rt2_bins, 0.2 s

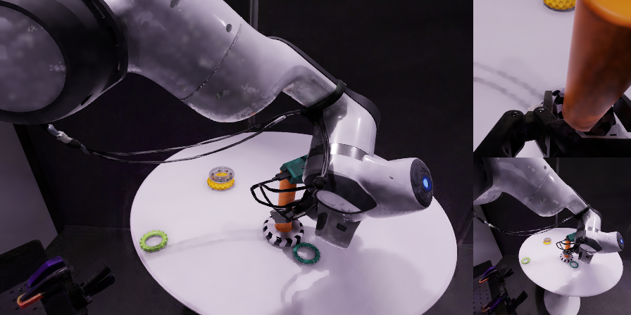R 650 -164 75, 12 75 -65, 98 -17 -1, 61. Camera 186 -479 525, 61 63 -48, 72 -70 0

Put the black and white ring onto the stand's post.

0 128 128 120 128 128 128 119
